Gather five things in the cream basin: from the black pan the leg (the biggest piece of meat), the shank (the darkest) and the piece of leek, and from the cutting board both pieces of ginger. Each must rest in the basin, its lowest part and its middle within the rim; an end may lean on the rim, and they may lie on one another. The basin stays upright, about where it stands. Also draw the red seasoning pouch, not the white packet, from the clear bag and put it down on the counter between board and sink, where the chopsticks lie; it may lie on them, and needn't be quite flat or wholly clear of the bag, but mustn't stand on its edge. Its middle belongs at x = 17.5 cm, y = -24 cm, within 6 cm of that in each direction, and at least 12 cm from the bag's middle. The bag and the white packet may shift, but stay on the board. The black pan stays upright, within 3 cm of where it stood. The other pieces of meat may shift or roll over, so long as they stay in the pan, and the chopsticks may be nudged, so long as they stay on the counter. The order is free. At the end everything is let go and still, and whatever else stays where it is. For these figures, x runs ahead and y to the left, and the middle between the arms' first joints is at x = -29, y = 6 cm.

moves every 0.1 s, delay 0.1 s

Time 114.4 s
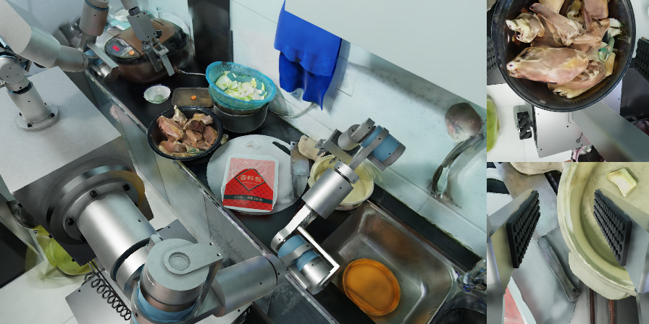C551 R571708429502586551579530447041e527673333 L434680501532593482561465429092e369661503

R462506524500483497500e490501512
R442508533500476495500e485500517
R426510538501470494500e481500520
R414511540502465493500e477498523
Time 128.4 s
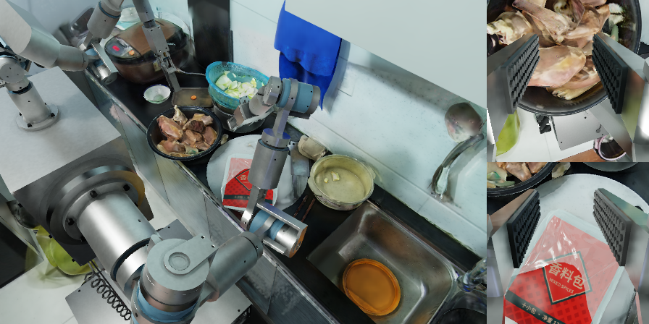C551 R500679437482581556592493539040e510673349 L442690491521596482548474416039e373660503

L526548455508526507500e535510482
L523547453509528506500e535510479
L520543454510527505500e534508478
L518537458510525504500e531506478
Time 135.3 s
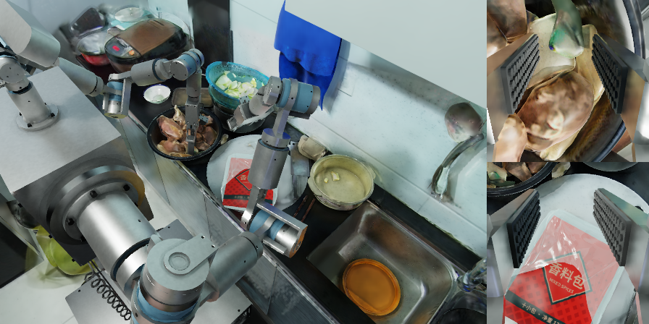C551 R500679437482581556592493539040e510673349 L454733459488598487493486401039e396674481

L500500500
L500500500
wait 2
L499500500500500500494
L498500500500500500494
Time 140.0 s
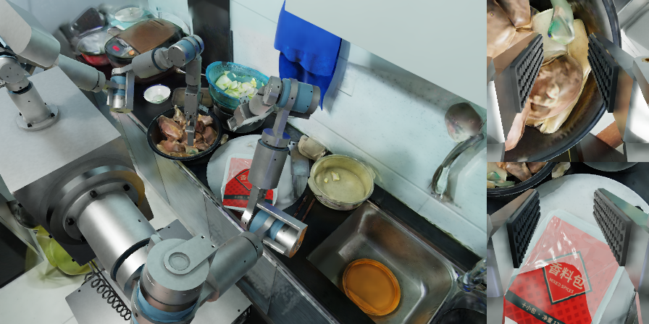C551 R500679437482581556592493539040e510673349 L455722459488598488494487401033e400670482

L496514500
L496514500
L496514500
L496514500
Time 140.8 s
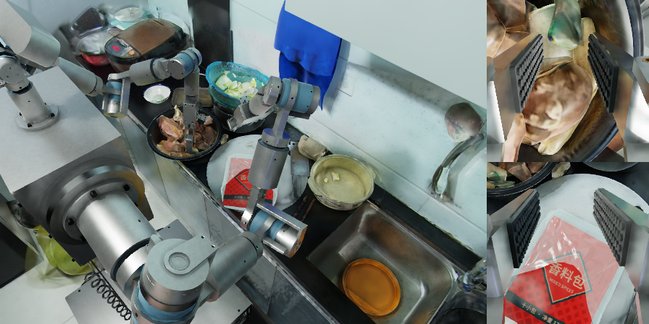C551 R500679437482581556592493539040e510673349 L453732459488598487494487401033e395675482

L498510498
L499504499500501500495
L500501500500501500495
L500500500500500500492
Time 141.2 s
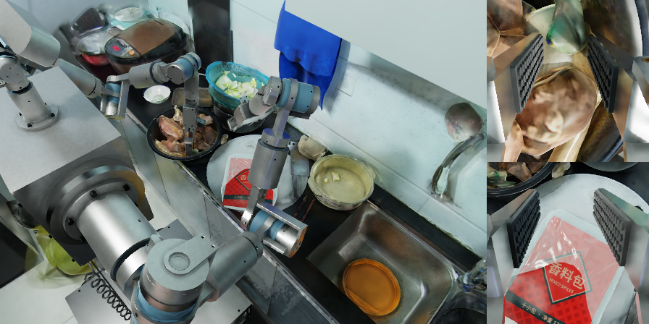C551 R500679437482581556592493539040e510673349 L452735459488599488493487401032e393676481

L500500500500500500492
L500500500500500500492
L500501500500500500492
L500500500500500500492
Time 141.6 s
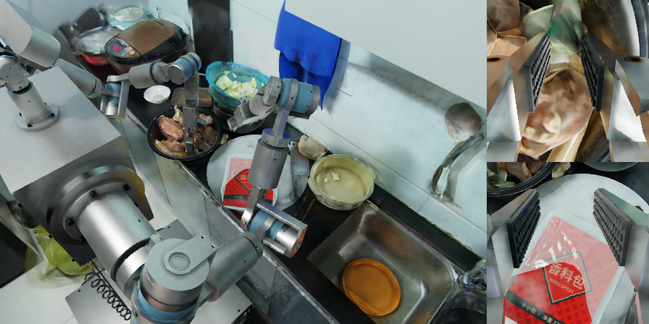C551 R500679437482581556592493539040e510673349 L452735458488599488493487401022e394676481

L499500500500500500492
L499501500500500500492
L500500500500500500493
L500500500500500500494
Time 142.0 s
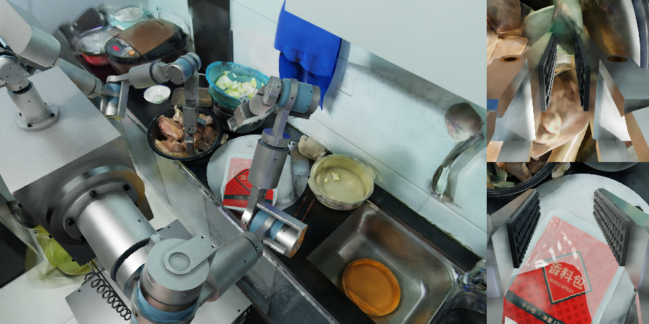C551 R500679437482581556592493539040e510673349 L452735458489599488493487401012e393677481

L500500500500500500495
L500500500500500500495
hold
hold
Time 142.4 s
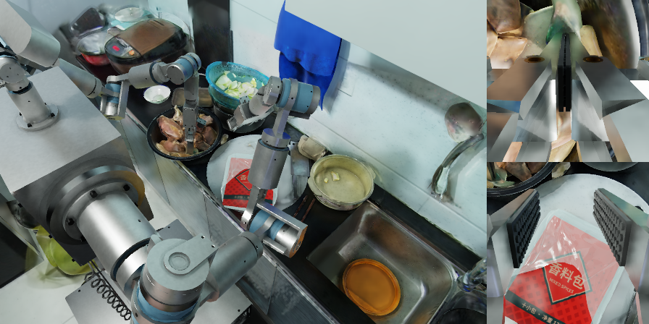C551 R500679437482581556592493539040e510673349 L452735458489599488493487401000e394676481

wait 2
L500490501
L500480502
L504467502
L507458502
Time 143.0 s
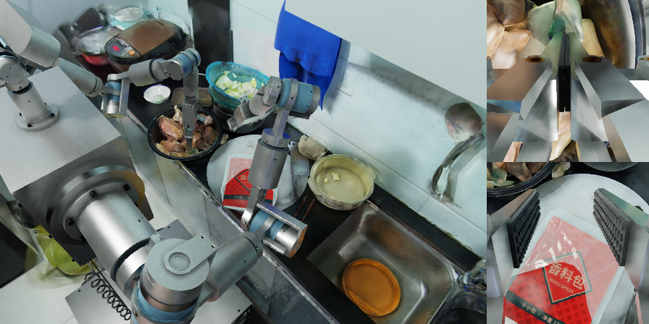C551 R500679437482581556592493539040e510673349 L452730459488599488493487401000e395674482

L511465501
L513476499
L508488499
L503496499
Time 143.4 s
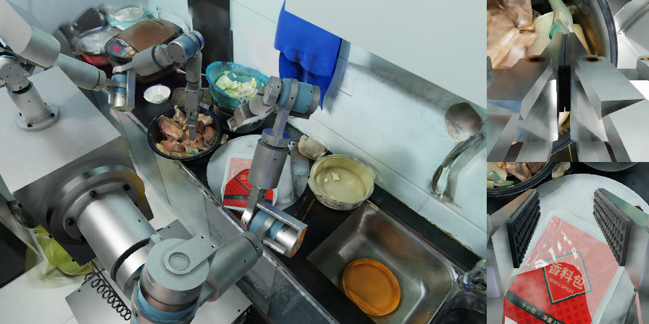C551 R500679437482581556592493539040e510673349 L457718459489599488493487401000e402667482

L500500500
hold
L499501500499500500535
L499502499499500500535
L499502500499500500526
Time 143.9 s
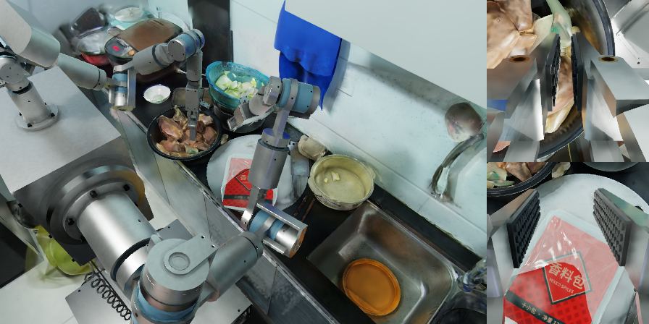C551 R500679437482581556592493539040e510673349 L457717459489599487493487401017e402667482

L500502500499500500508
L500502501
L499502500
L499503500
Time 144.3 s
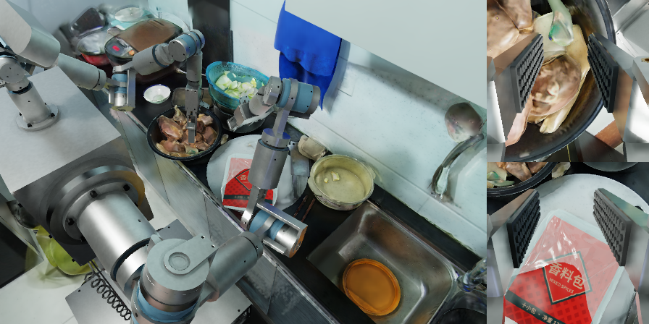C551 R500679437482581556592493539040e510673349 L456718459488598487493486401033e402667482

L499503500
L499502501499500500500
L499502501
L499502500
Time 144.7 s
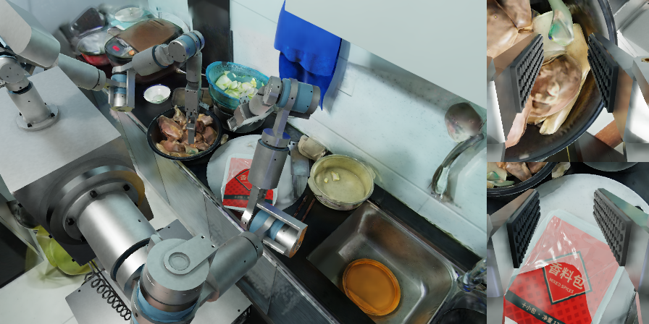C551 R500679437482581556592493539040e510673349 L456719459488598486493485401033e401668482

L499502500499500500500
L500503500
L500503500
L499502500499500500500
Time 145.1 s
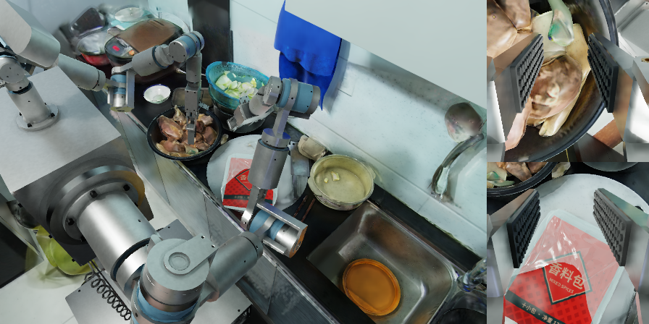C551 R500679437482581556592493539040e510673349 L456720459488598485493484402033e400668483

L499502501
L499502501
L499502500499500500500
L499503500
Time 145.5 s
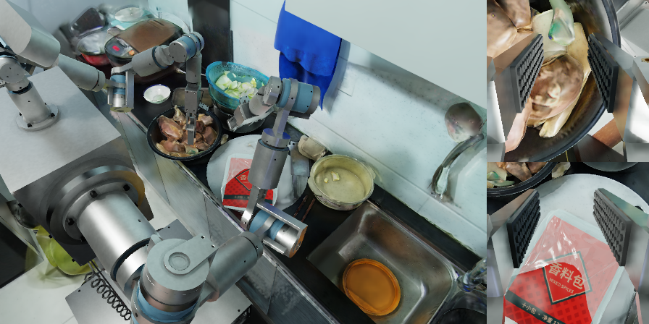C551 R500679437482581556592493539040e510673349 L455721460488598484493483402033e399669483

L500503500
L500502500
L499502500499500500500
L499502500
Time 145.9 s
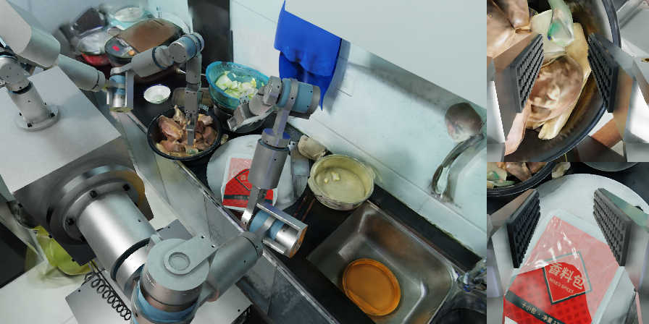C551 R500679437482581556592493539040e510673349 L455722459488598483493482402033e399669483

L499502501
L499502501499500500500
L499503500
L499503500
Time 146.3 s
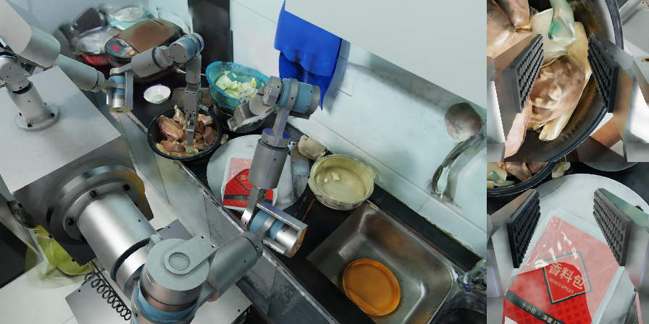C551 R500679437482581556592493539040e510673349 L455723460488598482494481402033e398670483

L499502500499500500500
L500502500
L500503500
L499503500499499500500
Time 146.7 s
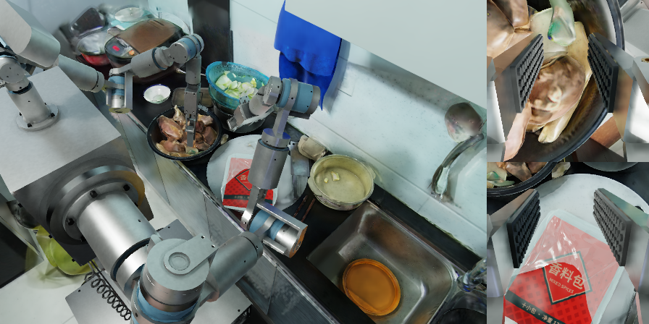C551 R500679437482581556592493539040e510673349 L454724460488597481494480402033e397671483

L499502501
L499502501
L499502500
L499502500499500500500
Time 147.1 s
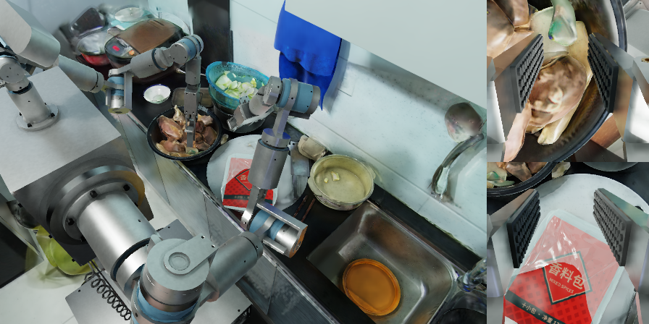C551 R500679437482581556592493539040e510673349 L454725460488597480495479402033e397671483

L500503500
L500503500
L499502500
L499502500499500500500
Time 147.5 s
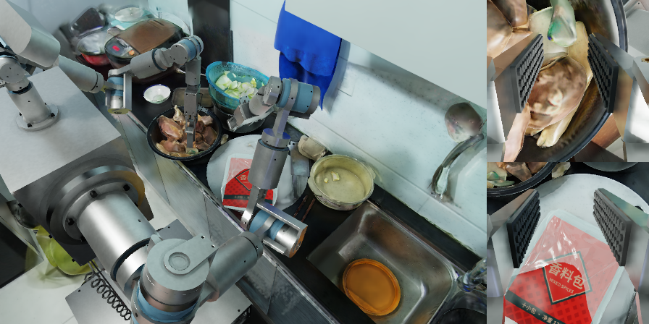C551 R500679437482581556592493539040e510673349 L454725460488597479495478403033e396672483

L499502501
L499502501
L499503500
L500503499499500500500
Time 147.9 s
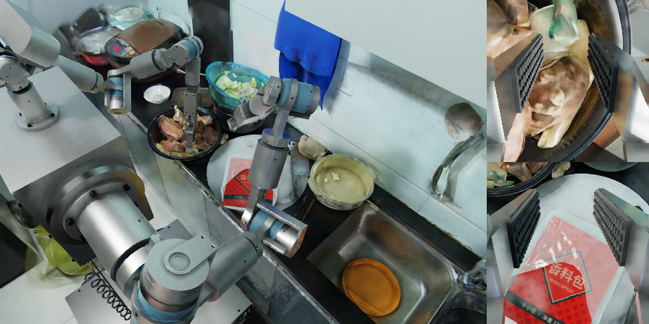C551 R500679437482581556592493539040e510673349 L453726460488597478495477403033e395672484

L500502500
L500502500
L499502500
L499503500
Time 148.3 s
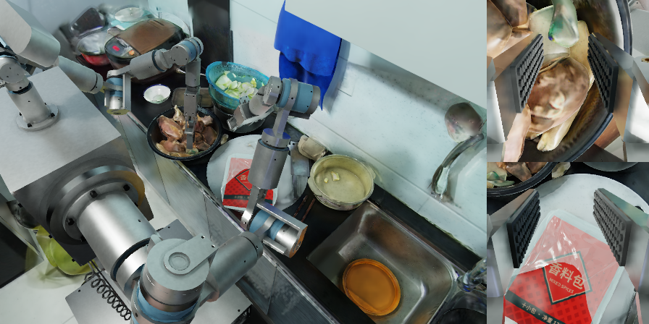C551 R500679437482581556592493539040e510673349 L453727460488597477495476403033e395673484

L499503500499500500500
hold
L500501500
L500502499
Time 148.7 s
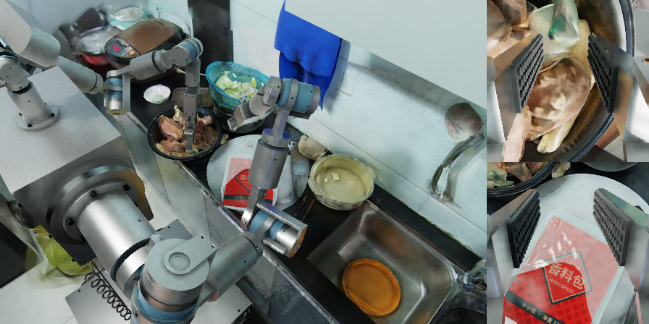C551 R500679437482581556592493539040e510673349 L453728460488596477495476403033e394673484

L500503500
L500503500
L499502499
L499502499
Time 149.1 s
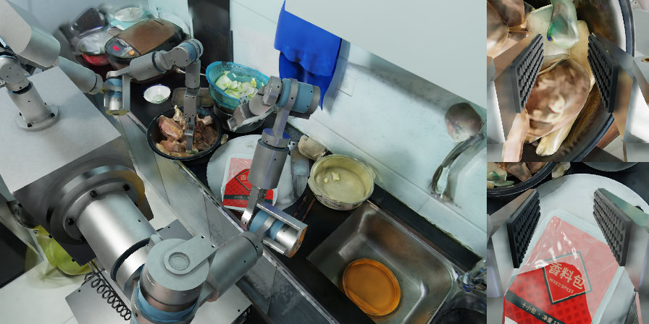C551 R500679437482581556592493539040e510673349 L453729459488596476495475403033e394674484

L500503500
L500503500
hold
L500501500
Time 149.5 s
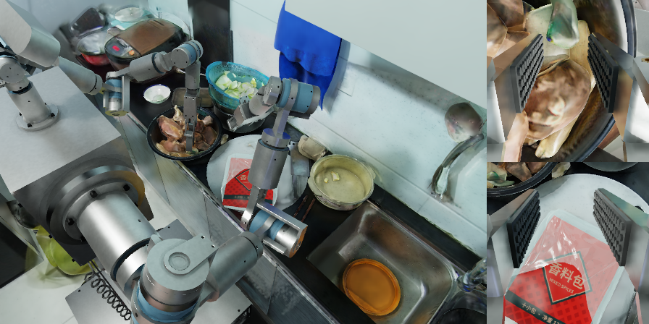C551 R500679437482581556592493539040e510673349 L453730459488596476495475403033e394674483

L500502500
L499503500
L499503499
L500502499
L500502500
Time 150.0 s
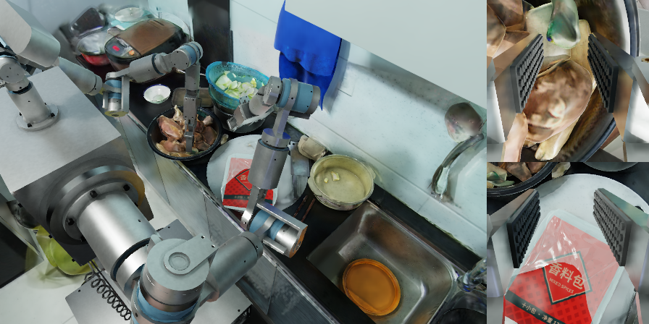C551 R500679437482581556592493539040e510673349 L452731459488596476495475403033e393675483

L500503500
L500503499
L499503499
L499502499
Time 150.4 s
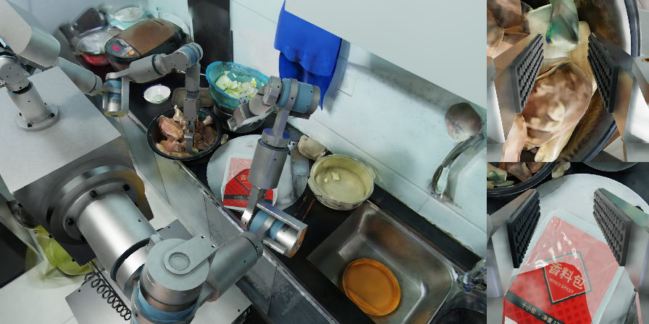C551 R500679437482581556592493539040e510673349 L452732459488596476495475403033e393675483

L500502499
L500503500
L500503500
L500503499
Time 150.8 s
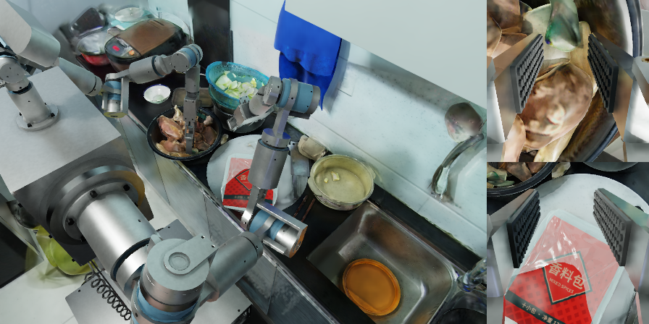C551 R500679437482581556592493539040e510673349 L452733459488596476495475403033e393676483

L500502499
L499502500
L500502500
L500502500
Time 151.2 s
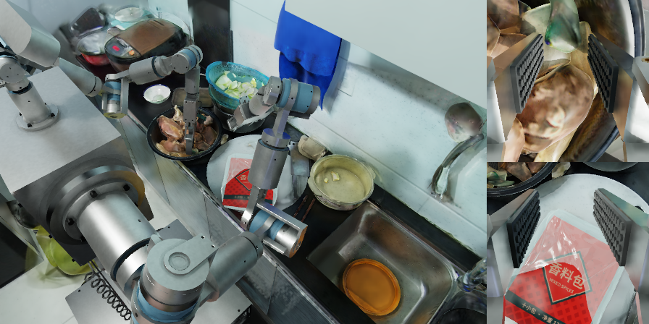C551 R500679437482581556592493539040e510673349 L452734458488596476495475403033e392676483

L500502499
L499503499
L499503499
hold
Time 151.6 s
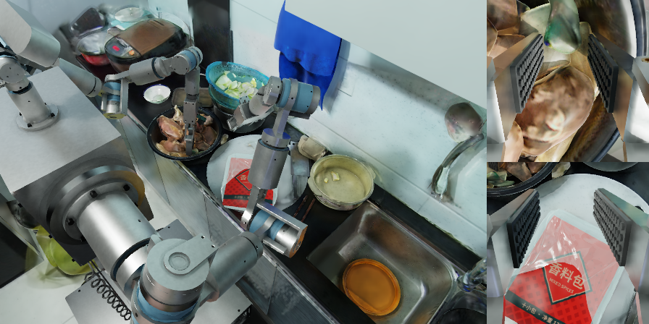C551 R500679437482581556592493539040e510673349 L452735458488596476495475403033e392676483

L500502500
L500502500
L500502500
L500503499
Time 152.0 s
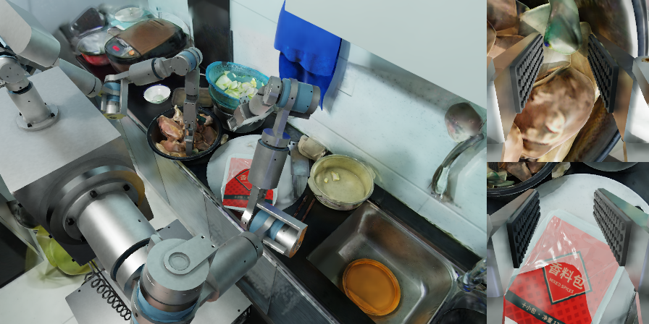C551 R500679437482581556592493539040e510673349 L452735458488596476495475403033e392677482

L500503499
L500500500
L500500500
hold
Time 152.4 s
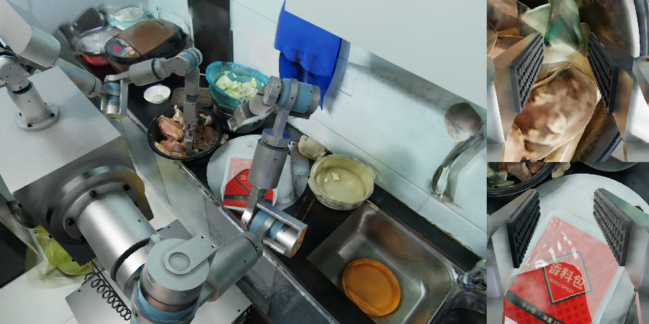C551 R500679437482581556592493539040e510673349 L452735458488596476494476403033e392677482

hold
L500501500500500500488
L500501500500500500488
L500500500500500500491
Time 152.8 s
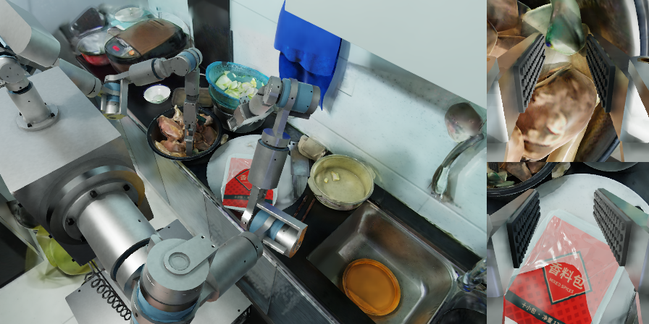C551 R500679437482581556592493539040e510673349 L452736458489597477495476403027e392677482

hold
hold
hold
hold
hold
hold
hold
L500500500
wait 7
L500500500504500500500
L500499500508501499500
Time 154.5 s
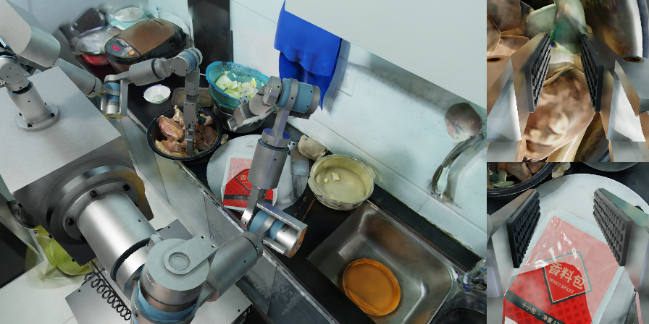C551 R500679437482581556592493539040e510673349 L452736459489597478494477403023e392677482

L500499500509501499500
L500499500509501500500
L500499501507501500500
L500500502505500500500
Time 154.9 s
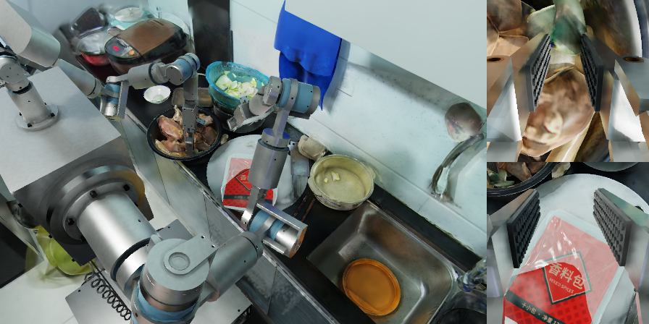C551 R500679437482581556592493539040e510673349 L452735458489599490493489401023e393677481

L499500502
L499500502
L500501502
L500501503
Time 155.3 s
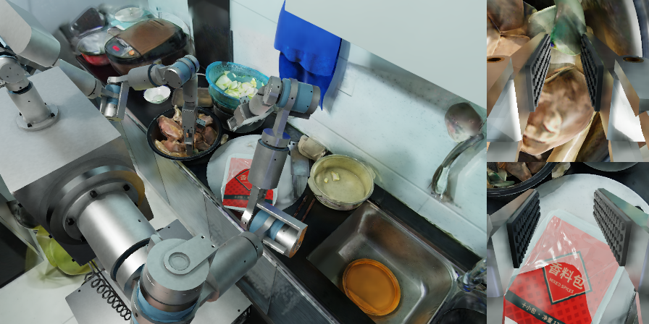C551 R500679437482581556592493539040e510673349 L452735459489599493493492401023e394677480

L499500503e499504496
L499500502e499505496
L499501502
L500501503
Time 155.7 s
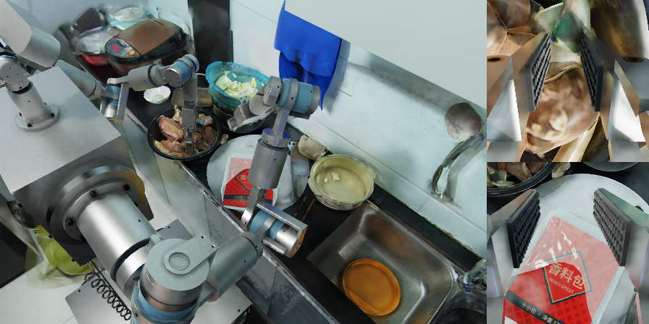C551 R500679437482581556592493539040e510673349 L452735460489599493494492401023e393678480

L500501502
hold
hold
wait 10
L500500501498499500500
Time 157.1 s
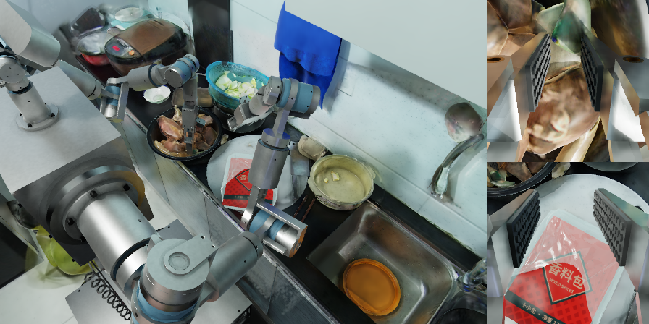C551 R500679437482581556592493539040e510673349 L452736460489599493493492401023e393678480

L500500501497499500500
L500501502497499500500
L500501502
hold
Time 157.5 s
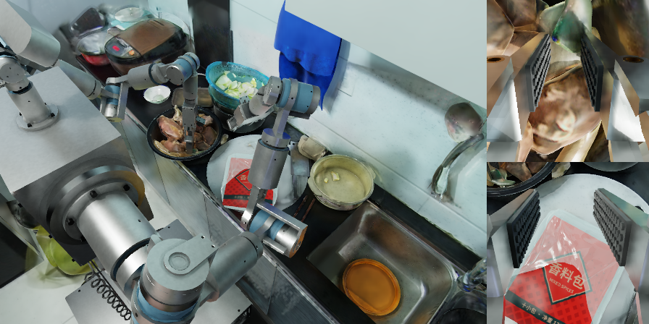C551 R500679437482581556592493539040e510673349 L452736461489599490495489401023e393678480

L499500502
L499500502
hold
hold
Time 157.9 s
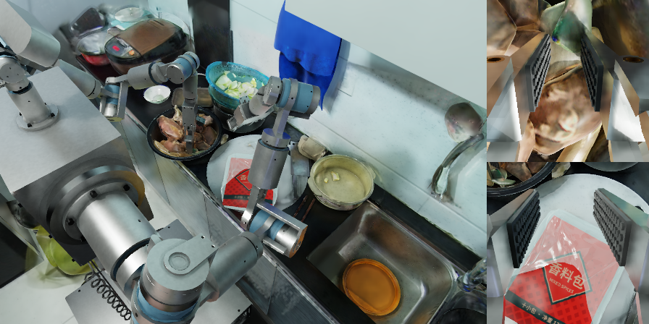C551 R500679437482581556592493539040e510673349 L452736461489599489495489401023e392678481

hold
hold
hold
hold
